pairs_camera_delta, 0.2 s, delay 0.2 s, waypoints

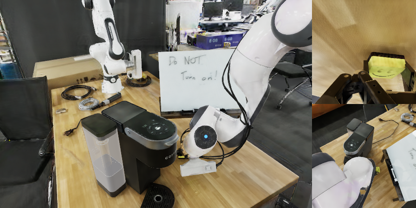R 129 231 903, -6 39 92, -99 10 -10, 53. Camera 669, -4 -87 -48

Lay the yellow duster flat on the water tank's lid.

position x=+5 y=-92 z=-71 rotation rx=+1.0 ry=+0.6 rz=+0.0 grip=-40
